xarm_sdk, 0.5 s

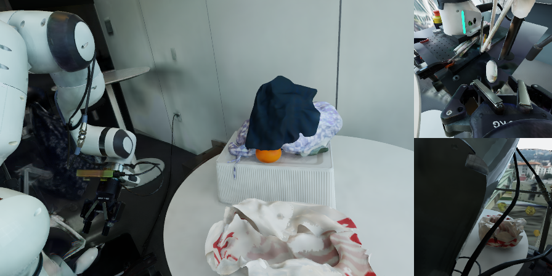R 105 310 64, -60 -57 -57, -70 72 1, 70. Camera 192 -399 571, 40 82 -40, 85 -50 -17
arm.set_servo_cartesian([104.9, 310.5, 64.3, 178.9, -55.5, -135.0])
arm.set_gripper_position(673)

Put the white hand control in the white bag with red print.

arm.set_servo_cartesian([101.7, 307.9, 60.2, 179.3, -55.1, -135.2])
arm.set_gripper_position(676)
